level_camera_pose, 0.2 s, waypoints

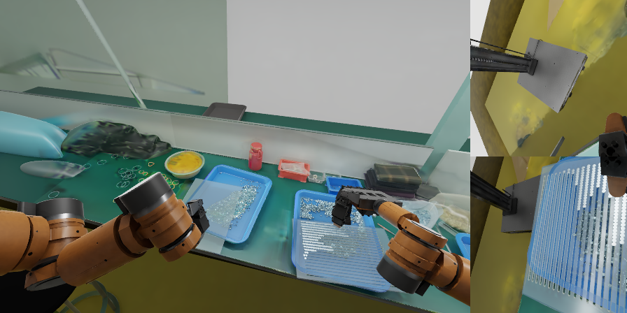R 374 654 499, -31 90 -31, -63 -44 -64, 46, tips -96 -75 148, -100 -121 151, -77 -140 150, -37 -91 42, -19 -109 34. L -147 629 396, 37 87 -33, -84 47 27, 46, tips -95 75 148, -101 122 151, -76 139 150, -37 91 42, -18 109 35. Base. Camera 1553, 0 59 81, 100 0 0
R594663375469590469437456436046t500500500i500500500m500500500r500500500l500500500 L463657349537587467416547527046t500500500i500500500m500500500r500500500l500500500 B500500500

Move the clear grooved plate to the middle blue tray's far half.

R594663375470590469436457436045 Lt500499501i500499500m500499500l500500499 B510501504
